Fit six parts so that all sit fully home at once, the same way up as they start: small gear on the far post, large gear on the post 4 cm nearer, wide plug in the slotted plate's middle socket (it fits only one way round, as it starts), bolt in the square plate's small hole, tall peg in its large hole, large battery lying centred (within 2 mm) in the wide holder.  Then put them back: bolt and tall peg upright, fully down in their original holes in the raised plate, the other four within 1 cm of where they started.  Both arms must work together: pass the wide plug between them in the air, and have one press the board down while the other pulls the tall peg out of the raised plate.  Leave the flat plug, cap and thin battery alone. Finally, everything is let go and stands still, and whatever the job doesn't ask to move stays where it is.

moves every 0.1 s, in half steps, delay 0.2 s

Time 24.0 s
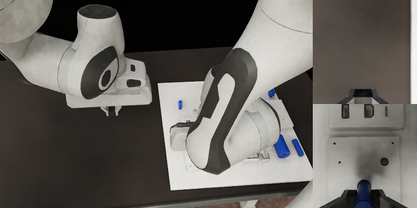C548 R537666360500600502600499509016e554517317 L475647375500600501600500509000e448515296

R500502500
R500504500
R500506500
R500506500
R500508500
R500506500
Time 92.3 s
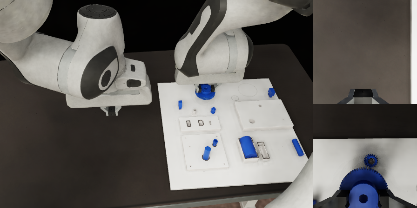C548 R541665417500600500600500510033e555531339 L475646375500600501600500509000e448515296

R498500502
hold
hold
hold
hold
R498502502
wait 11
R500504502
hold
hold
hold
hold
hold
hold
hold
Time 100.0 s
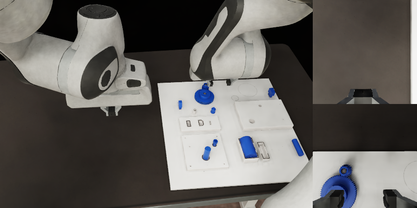C548 R554662421499599517599499510047e561529338 L475646375500600501600500509000e448515296

R597482478532498505500
R598482481532498505500
R598486482532498505500
R598492484532498505500
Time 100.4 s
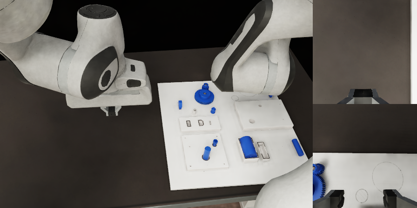C548 R569661420497594533599499511047e572529337 L475646375500600501600500509000e448515296

R593498488532496505500
R582502489530496504500
R562504489522496503500
R545512491518496502500
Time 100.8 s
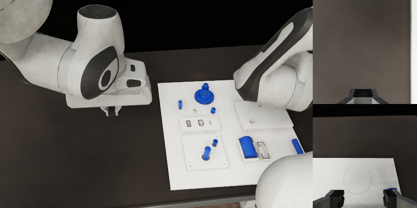C548 R585658420495587549599500511047e588531336 L475646375500600501600500509000e448515296

R530514492514494501500
R521514496514494501500
R519514498512494503500
R518514500510496502500
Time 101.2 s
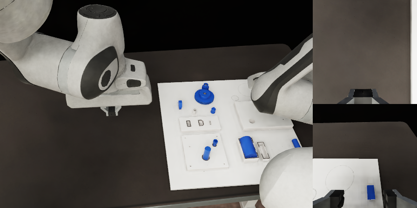C548 R593659419494582557599499511047e598535335 L475646375500600501600500509000e448515296

R514516501506496501500
R508518502
R502518502
R500516502
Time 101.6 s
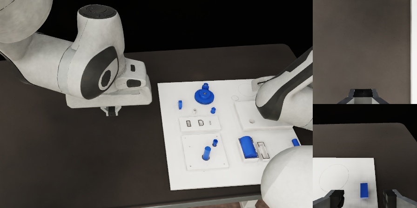C548 R596661419493580560599500511047e602538336 L475646375500600501600500509000e448515296

R500514500
R500512500
R500510500
R502510500
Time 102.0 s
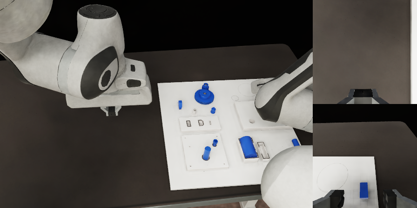C548 R596663419493579560599500511047e604540336 L475646375500600501600500509000e448515296

R502508500
R502506498
R502504498
R502504498
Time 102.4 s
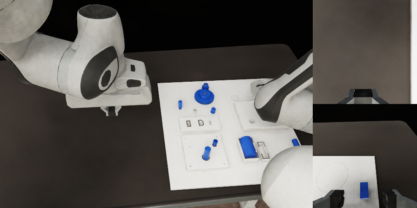C548 R596664419493579561599501511047e604541337 L475646375500600501600500509000e448515296

R502504498
R502504498
R504504499
R504502499
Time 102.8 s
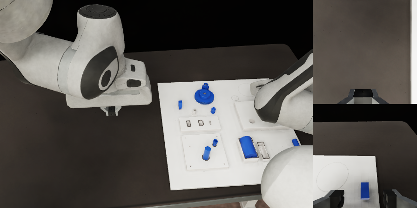C548 R595664419492579561599500513047e604541337 L475646375500600501600500509000e448515296

R504500499
hold
hold
hold
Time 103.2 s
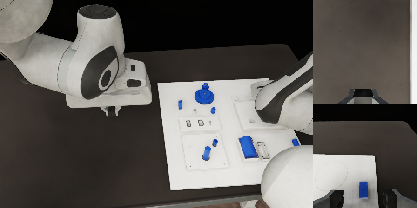C548 R596665419492579561599500513047e605541337 L475646375500600501600500509000e448515296

hold
R498508500500500500487
R498516500500498500487
R498516500
R500520502500498500505
R500522502
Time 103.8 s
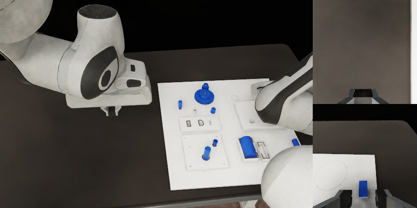C548 R596665419492579561599500513031e605542337 L475646375500600501600500509000e448515296

R499518504
R499516504
R497514503
R497512503
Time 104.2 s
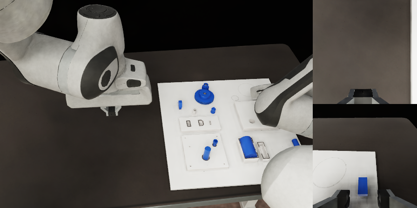C548 R596668418492579561599500514034e606544338 L475646375500600501600500509000e448515296

R497512503
R497510503e507512504
R497508505e508510502
R497506505
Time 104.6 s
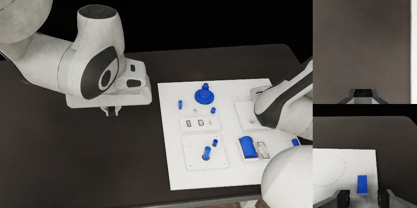C548 R596669418491579561599500514034e607545339 L475646375500600501600500509000e448515296

R497504503
R497502503
R497500503
R497500503
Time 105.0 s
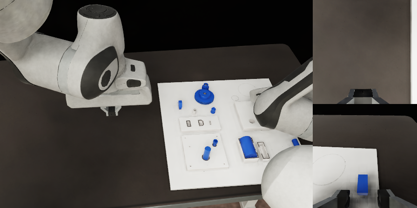C548 R596670419491579561599499516034e608546339 L475646375500600501600500509000e448515296

hold
hold
hold
hold
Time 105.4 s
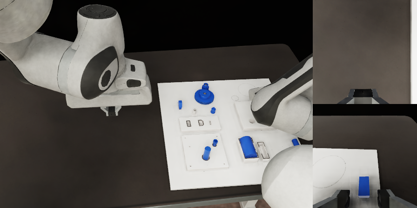C548 R596670419492579561599500514034e608547339 L475646375500600501600500509000e448515296

R500500500500498500466
R498498502500498500466
R498498502500498500482
R498498502500498500489
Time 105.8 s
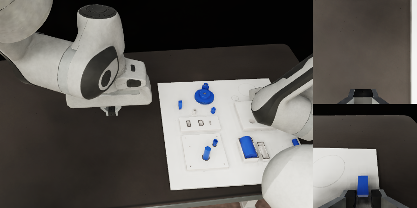C548 R596670419492579561599500514014e608547339 L475646375500600501600500509000e448515296

R498500500500500500489
R500500500500500500489
R500484500 L509498506496494499534
R500470500 L517494514494490499534
R479448493500494500490 L536488530487478495527
R461430483498488500490 L553484546481466492506
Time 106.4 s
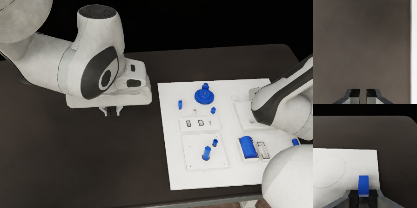C548 R596670419491579561599500514011e608546339 L476646375500600501600499509018e448515296

R460436477496488499490 L549488546481470494500
R441446462495482497490 L553492548481470494500
R429460452495478497490 L553498546479470493500
R412470444495474497490 L557498547477466493500
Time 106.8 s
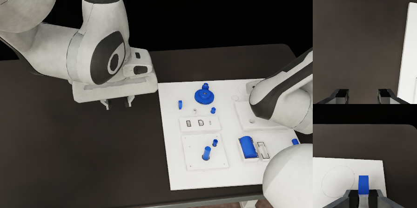C548 R591664421489577562598500518011e607543337 L480643379504600496598497520033e448516298

R431478452495480497490 L547500537483474494500
R428478454495478497490 L549500537483474494500
R424476455497476497490 L549498537481472494500
R412474452497474497490 L553494540479470495500
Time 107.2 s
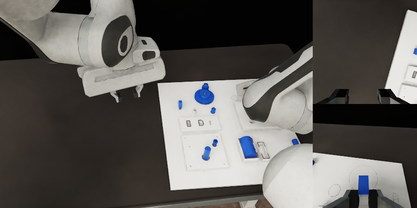C548 R581661417483578560596501527011e604539335 L486642385509599490594495533033e448518303

R426478455497478495490 L547496537482474496500
R424476453497478495490 L551496540480474496500
R420474452499476496490e462464486 L554496543479470495500
R411472450499474496490 L560492546477468495500
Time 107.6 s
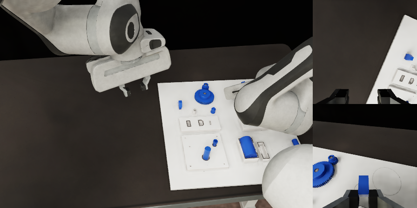C548 R569659413476578558593501537011e601537335 L491640389514598485590494544033e449520307

R432476454499478496490 L549496539482474496500
R432478454499478496490 L549496539482474496500
R430478454499478494490 L549496539480472496500
R419478450497474493490 L552494542479470495500
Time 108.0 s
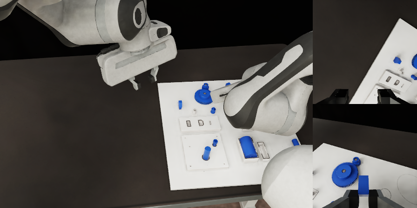C548 R557657410470578555588501547011e598535336 L497638394520596481583494555033e449523312

R430480454497478495490 L545496536480476496500
R426478453497478495490 L545500536482476496500
R425478451497476493490 L548504535480476496500
R417480447497474493490 L552504534480474498500
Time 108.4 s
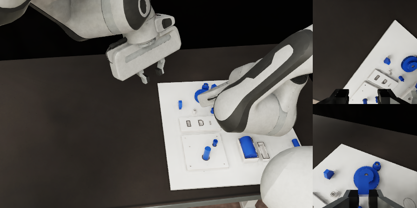C548 R546655406464577552583501556011e594534336 L502636399526594478576495564033e450526316

R438484454497478493490 L543504528484480499500
R436484455497478493490 L537518518486486499500
R440484458497478493490 L531528507487490501500
R440484458497478493490 L529534500489492502500
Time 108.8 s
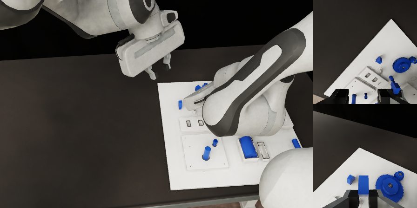C548 R534653402458577549577501564011e590532337 L507636403531592475570496572033e450529320

R443486459497480493490 L527532500491492502500
R461488463497484493490 L524526503493492503500
R470490471496488491490 L521516507495492503500
R478490479496492491490 L516510510495494503500
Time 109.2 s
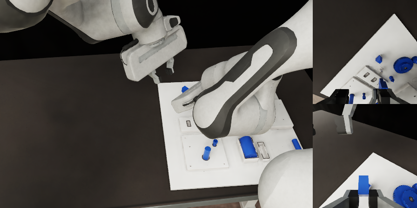C548 R524651400454577545571501571011e587532337 L509640402532591473568498573033e451531322

R481490484498492491490 L514506509497494503500
R482488488497494493490e475478482 L514506509497494503500
R483490492497496493490 L512506509497494503500
R485492495495498493490 L510508508
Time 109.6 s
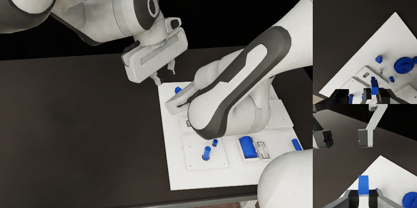C548 R520650398453577543568500574011e585531337 L510641402532591473568498574033e451532323

R486492497495498493490 L507506508
R486494497495498493490 L499506504
R491494496497500493490 L495502503
R497496495497500493490 L494498501
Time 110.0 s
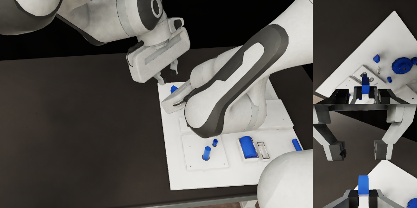C548 R517649399452577542566500575011e584530337 L512642403532591473566500575033e452533324

R499496494497502493490 L494496499
R504498493497502493490 L497496495
R504498493495502493490 L499496496
R504498493497502493490 L499496496
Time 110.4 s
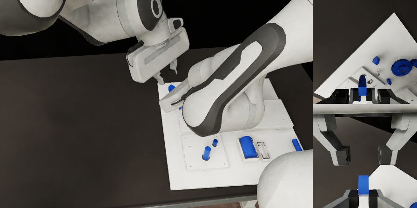C548 R516649399451577542565500576011e583530337 L512642404532591473566500576033e453534324

R504498493497502493490 L499496496
R506496493 L498496498
R506498493 L498496498
R508500492 L498496498
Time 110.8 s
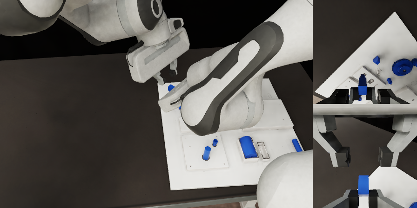C548 R516649399453578541565499576011e582529336 L512642403531591472566500575033e453534324

R506504491 L498498498
R504506493 L498498498
R501504496 L498498498
L498498498
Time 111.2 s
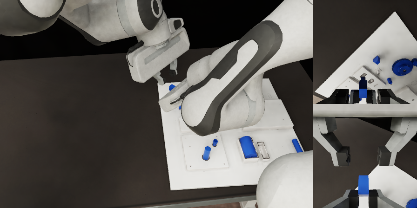C548 R517648398455579541566499575011e580528335 L512642403531591472566500575033e453534324

R496500501 L497498497
R496500501 L497498497
R496500501
R496500501 L497502497
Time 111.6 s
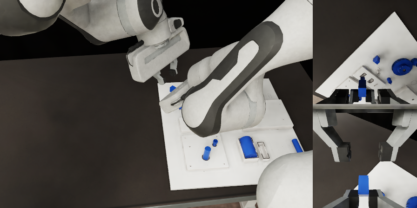C548 R517649398455579541566499575011e580528335 L512642403531591472566500575033e453534324

R498500502 L497502497
L497502497
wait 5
L502510498
R500500500 L507520495
L507520495
L511522498
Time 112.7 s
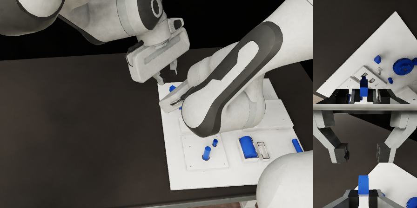C548 R517649398455579541566499575011e580528335 L511642402531591472566501575033e453533324

L514524501
L516524501503500497500
L518528502
L518530502
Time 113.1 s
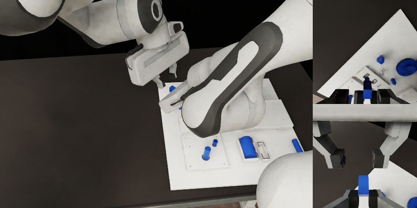C548 R517649398455579541566499575011e580528335 L511644401530591471566502575033e453533324

L520528504
L519528506
L519526506
L519524508
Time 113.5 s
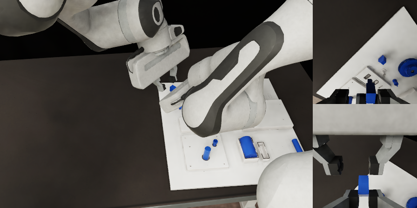C548 R517648398454579541566499575011e580528335 L512645400530591471566502575033e453533324

L518522510
L518518510
L518518510
L516518510
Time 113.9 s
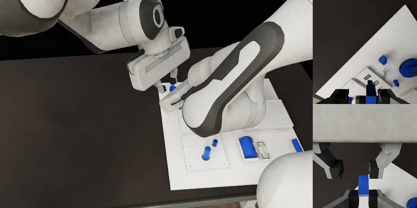C548 R517648398454579541566499575011e580528335 L512646399530591471566502575033e453534324

L516516510
L514516509
L512510509
L510504508
L507498508
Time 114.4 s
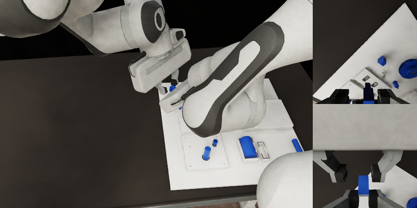C548 R517648398454579541566499575011e581528335 L513648400530591472566501575033e454535325

L503496505
L502494502
L500496498
hold
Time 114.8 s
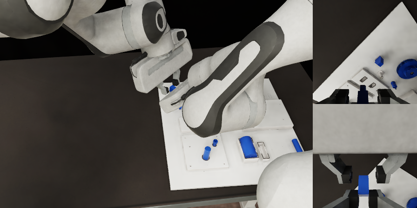C548 R517649398454579541566499575011e581528335 L514649401531591473566500575033e454536326

L499498496
L499498496
L499498496
L499498496
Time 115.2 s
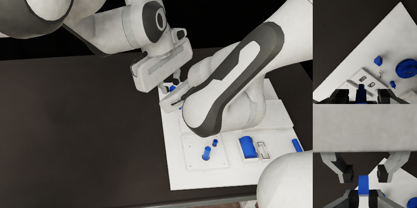C548 R517649398454579541566499575011e581528335 L514649401532591473566499575033e454536326

L499498496
L497498497
L497498497
L498498498
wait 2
L498500500500500500467
L500500500500500500467
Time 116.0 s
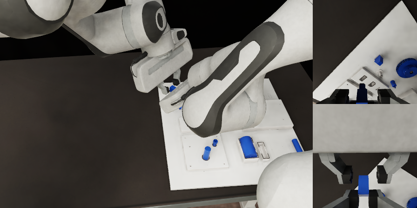C548 R517649398454579541566499575011e581528335 L514649401532591472566500575033e454536326

L500500500500500500482
L500500502500500500490
L500500502500500500490
L500500502500500500490
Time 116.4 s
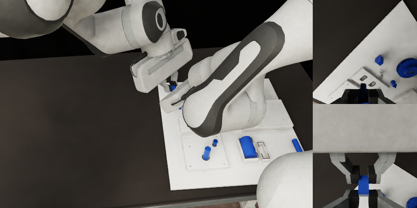C548 R517649398454579541566499575011e581528335 L514649401532591472566500575011e454536326

R498498500500500500522
R498498500500500500522
R498498500500500500521
hold
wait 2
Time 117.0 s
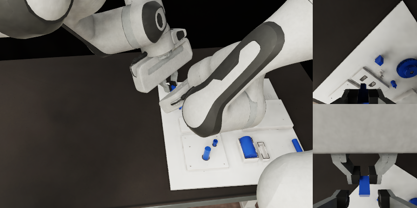C548 R517648398454579541566499575034e581528335 L514649401532591472566500575011e454536326

hold
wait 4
R508488493
R515478489
R534460477498502500500
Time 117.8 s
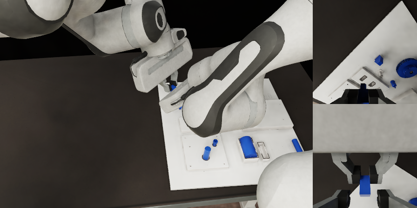C548 R517648398454579541566499575033e581528335 L514649401532591472566500575011e454536326

R552446466
R580456460492510492500
R601472459487516487500
R601490461485518484500
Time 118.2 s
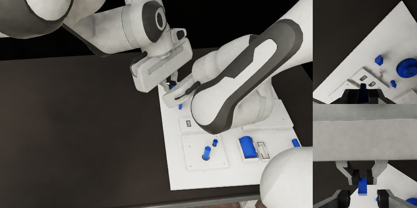C548 R519643397452578540566502575033e586526330 L514649401532591472566500575011e454536326

R598500464483520484500 L504502499500504500490
R595506468483522486500 L509504498500508500490
R596508472483524486500 L511506496500512500490
R571506477486518489500 L513508497502510500490
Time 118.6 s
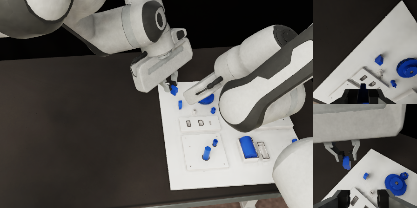C548 R534640394460583538572504569033e592521318 L514648401532590472567500574011e454536326

R571508477486518489500 L520514494502516502490
R575508477484518490500 L526518491502522502490
R585510476482520488500 L531522490501528504490
R568508480488516491500 L526520495501524504490
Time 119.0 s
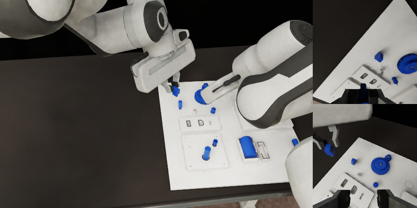C548 R547641393467588535579505561033e596519310 L516649400532590470571499571011e454536326

R568506480488518491500 L526522495503526505490
R570508480486518491500 L528524496503530505490
R580508481484520490500e514498462 L530524492503534505490
R563506485487516493500e512500472 L526520495503526505490
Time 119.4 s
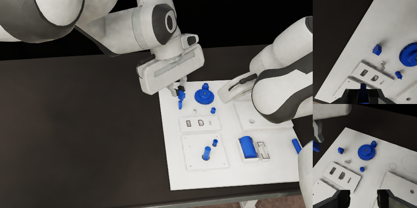C548 R559642391474592531585506553033e599518304 L520651398528590466579499562011e456539328

R568504490487518493500 L528520496503528505490
R567504492485518493500 L528522496503530505490
R577504492483520492500 L530524494503534505490
R558502496489516495500 L525520497503526505490
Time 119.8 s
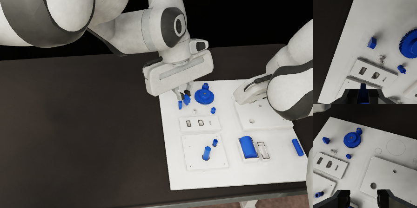C548 R571643389482595525590506544033e600518299 L524653396523590463586499551011e459541330

R562502495489518495500 L528522496503528505490
R565502494487518495500 L530524494503532505490
R575504492483522492500 L532524493503536505490
R586504492481524492500 L536526494503536503490
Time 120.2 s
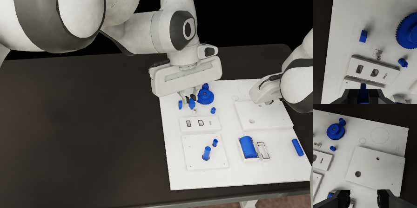C548 R583644388488597520593505536033e601518296 L528655394518590460592499539011e461544331

R592506493481524492500e495498505 L536526494503534503490
R594508492481526492500 L534526495503534503490
R569506495485520493500 L523522499505526505490
R558506496487518493500 L518524502505520505490
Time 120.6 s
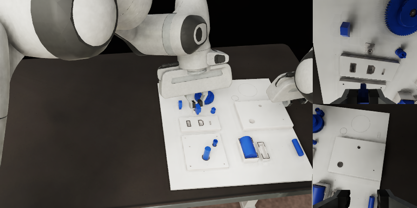C548 R596644386493599512597503526033e602518295 L533658392511590457597499523011e465548332

R548506498487516493500 L511526505505514505490
R543506499487516493500 L507528506503512505490
R541504501489514494500 L505528505503510505490
R534504501491512494500 L505524505503510505490
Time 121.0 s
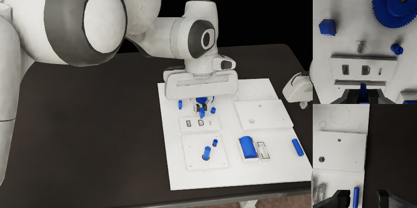C548 R607645385497600506599502517033e603519295 L536660391508590457599499514011e467551333

R526502502491510494500 L507520506505510505490
R520502500493508496500 L505516505505508505490
R510502500495506497500 L505516505505508505490
R504500501497504497500 L503518507505506505490
